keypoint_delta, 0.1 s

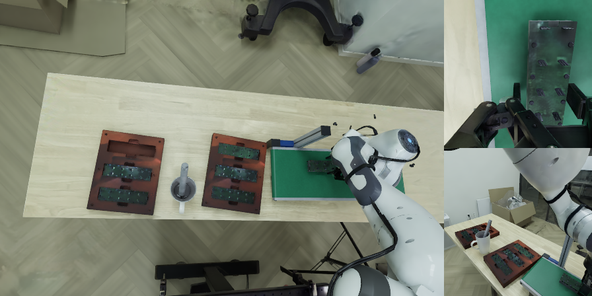R 586 924 142, -4 100 -5, 0 -5 -100, 56. Camera 1004, 18 96 20, 98 -18 0

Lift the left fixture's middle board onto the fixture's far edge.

R498500498502501504502501495
